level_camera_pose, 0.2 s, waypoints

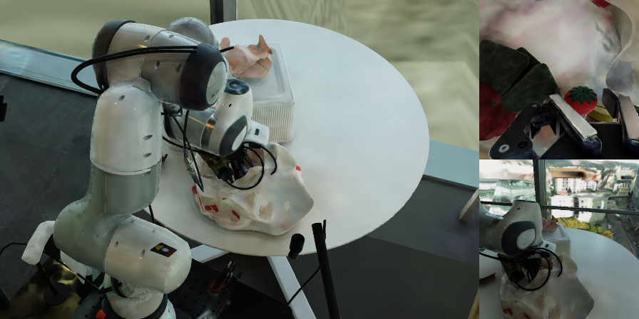R -9 1165 891, 0 100 0, -55 0 83, 56. Camera 1200, 1 77 63, 100 -1 0
R498791473500600500445500583056

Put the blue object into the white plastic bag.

R498790473500600500444500583056
